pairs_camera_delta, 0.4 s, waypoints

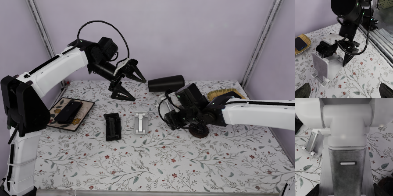R 107 78 721, -34 14 93, 85 -38 36, 66. L -36 -33 636, 85 52 7, -38 70 -61, 94. Camera 668, -1 -76 -65

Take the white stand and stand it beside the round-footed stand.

R: position x=+4 y=+39 z=+67 rotation rx=-0.5 ry=+18.6 rz=+17.8 grip=-41 | L: position x=-1 y=-2 z=-3 rotation rx=+0.5 ry=+0.2 rz=-0.4 grip=+1
